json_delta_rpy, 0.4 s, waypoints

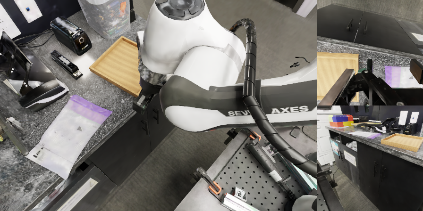R 580 170 188, 21 6 -98, -27 96 0, 59. Camera 334 364 715, 35 -34 -87, -70 -72 0

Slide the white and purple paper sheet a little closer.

{"arm": {"position": {"x": 147.0, "y": 65.0, "z": -71.0}, "rotation": {"roll": -3.0, "pitch": -11.3, "yaw": 2.5}, "grip": 0.64}}
